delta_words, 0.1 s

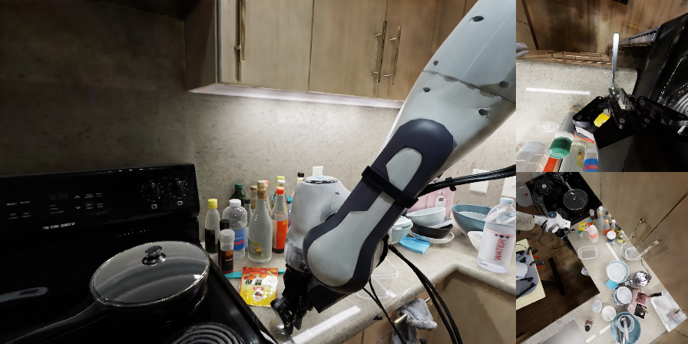R 88 445 478, -8 99 8, -81 -2 -59, 22. Camera 490, 0 20 98, 100 -2 0

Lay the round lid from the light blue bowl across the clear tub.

R right 28 up 78 near 14 tipaway 1 cw 9 tipleft 4 open 1
